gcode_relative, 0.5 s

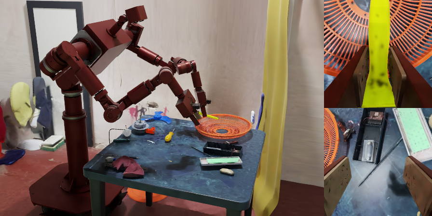R 584 -132 191, 52 19 -83, 11 -98 -16, 50. L 554 147 117, 27 -5 -96, 35 -92 14, 17. Camera 960 -1679 830, -32 88 -34, 94 34 0

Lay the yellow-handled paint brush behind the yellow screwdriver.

T1 G91 G1 X0.0 Y0.0 Z0.0 A0.0 B0.0 C0.0 S50.0
T2 G91 G1 X-19.9 Y-21.4 Z-0.4 A1.0 B-2.4 C-19.5 S10.1
